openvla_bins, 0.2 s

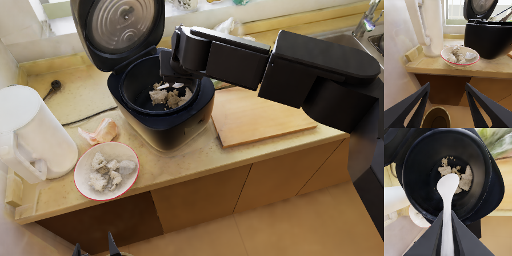R -48 -118 726, -27 35 89, 96 4 28, 15. L -227 268 643, -33 -62 71, 94 -28 19, 70. Camera 773, 0 -56 -83

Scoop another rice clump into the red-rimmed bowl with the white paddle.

164 120 105 150 108 110 0 128 128 128 128 128 128 180
